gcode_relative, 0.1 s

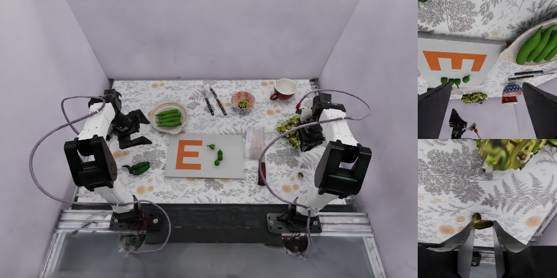R 281 -373 103, 17 0 -99, 17 -99 3, 22. L 329 284 134, 13 -26 -96, 97 24 7, 92. Camera -198 2 934, 53 2 -85, 2 -100 -2

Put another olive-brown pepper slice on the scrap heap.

T1 G91 G1 X9.4 Y-6.2 Z0.2 A0.0 B-0.3 C-1.5 S15.3
T2 G91 G1 X0.0 Y0.0 Z0.0 A0.0 B0.0 C0.0 S92.7
